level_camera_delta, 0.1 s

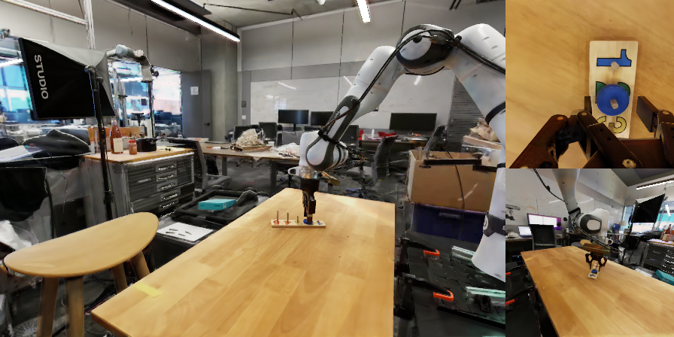R 227 397 978, 0 100 -1, -1 -1 -100, 55. Camera 432, 0 20 98, 100 -1 0

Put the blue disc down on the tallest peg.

R500508499501500501499
